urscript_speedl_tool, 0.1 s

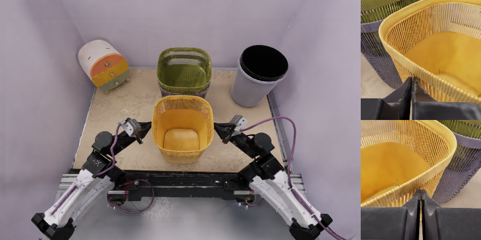R 145 677 350, -75 -4 66, 66 -12 74, 0. L -114 676 354, 76 -4 65, 65 12 -75, 0. Camera 952, 1 88 48, 100 -1 0

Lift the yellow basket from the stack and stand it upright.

speedl(in_tool([-0.016, -0.015, -0.012, 0.02, -0.03, 0.04]), a=5) # right
rq_move(255) # right
speedl(in_tool([-0.014, 0.014, -0.012, -0.07, 0.00, -0.01]), a=5) # left
rq_move(255) # left
